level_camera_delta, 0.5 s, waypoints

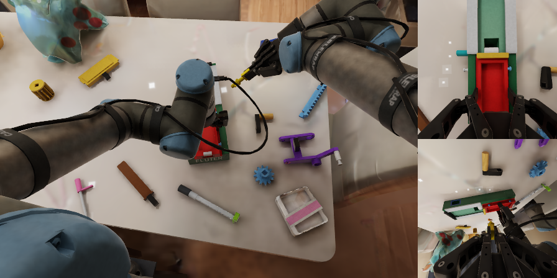R 66 552 488, -76 64 -16, 5 -18 -98, 11. L -69 694 399, -2 98 19, 99 0 10, 70. Camera 758, -7 88 46, 100 8 0

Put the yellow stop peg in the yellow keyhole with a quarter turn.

R500500500500500500490 L499500510500500500460
